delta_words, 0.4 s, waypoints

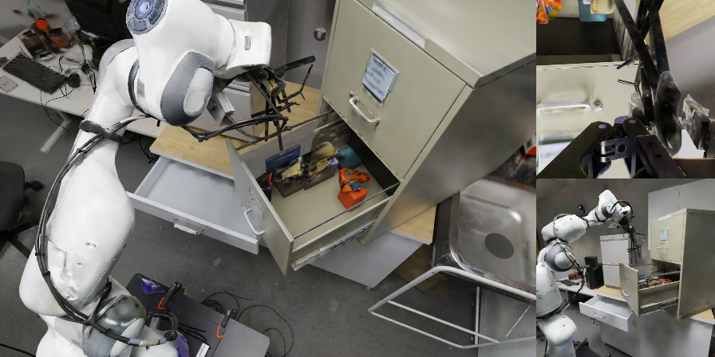R 12 459 554, 49 72 49, -57 -16 81, 33. Camera 1102, -1 84 54, 100 1 0

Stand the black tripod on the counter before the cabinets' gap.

R left 61 down 4 away 85 tipaway 1 ccw 4 tipright 2 close 33
